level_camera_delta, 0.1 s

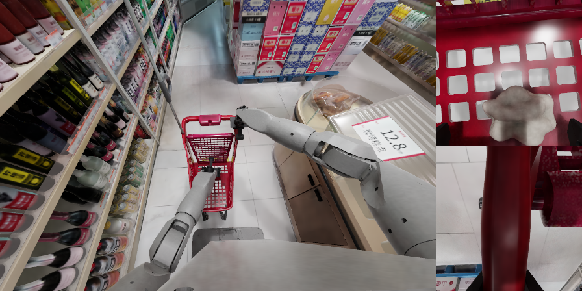R 114 707 586, -3 92 39, -100 -2 -3, 24. L -58 999 392, 2 92 39, 100 0 -5, 88. Base. Camera 1414, -1 85 53, 100 1 0

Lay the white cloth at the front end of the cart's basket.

R500500500500500500490 L497505502500500500501 B500500500
